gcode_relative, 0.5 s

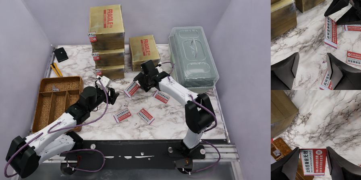R 363 -25 115, 51 28 -82, -51 -67 -54, 52. L 274 114 169, 79 -53 -32, -52 -85 12, 53. Camera -133 -19 982, 46 1 -89, 4 -100 1

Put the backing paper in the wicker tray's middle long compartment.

T1 G91 G1 X3.7 Y4.6 Z5.0 A2.1 B-1.7 C0.7 S45.9
T2 G91 G1 X-2.7 Y-15.1 Z1.1 A-0.4 B-1.3 C-1.2 S53.6
